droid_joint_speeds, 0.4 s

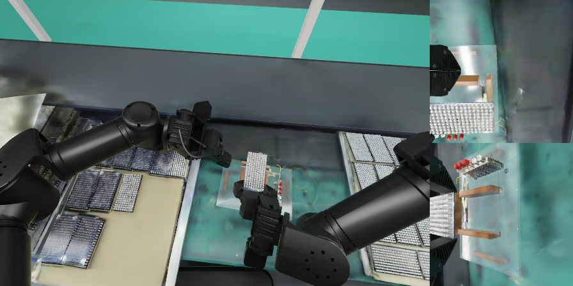R joints -114 -36 144 -150 46 48 78, 376 -124 98, 60 -12 -79, 19 98 -1, 68. L joints 97 147 93 -87 160 42 56, 455 -37 103, 1 -42 -91, -18 -89 41, 0. Camera 163 -4 740, 50 1 -87, 1 -100 0

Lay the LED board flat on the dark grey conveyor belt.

[0.02, -0.01, -0.01, 0.23, -0.09, -0.14, -0.14, 0.56, 0.00, 0.00, 0.00, 0.00, 0.00, 0.00, 0.00, 1.00]
